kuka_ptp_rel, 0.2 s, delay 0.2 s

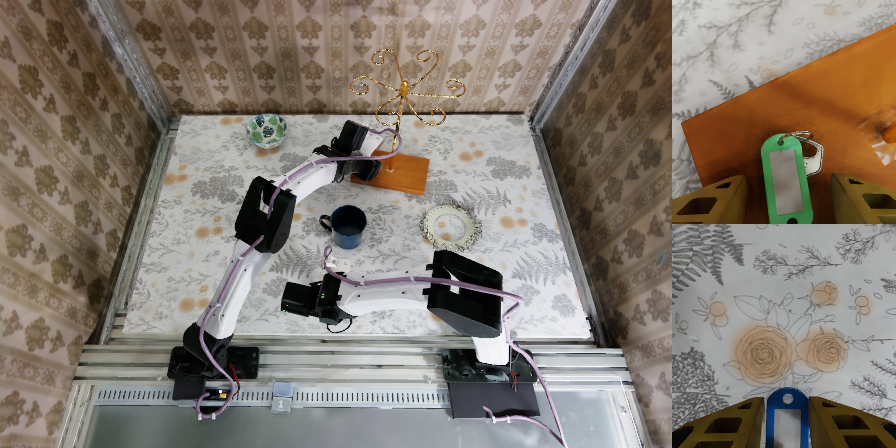R joints 76 112 72 -45 28 79, 155 30 38, 48 -4 -88, -6 -100 2, 20. L joints -35 149 123 -21 4 6, 551 -51 33, 54 -42 -73, -62 -79 0, 39. Camera -178 12 966, 49 2 -87, 2 -100 -2

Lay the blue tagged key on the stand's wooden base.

R: PTP_REL {A1 0.07, A2 0.21, A3 -0.20, A4 0.04, A5 0.01, A6 0.08}
R: GRIP(16.0)
L: GRIP(39.8)
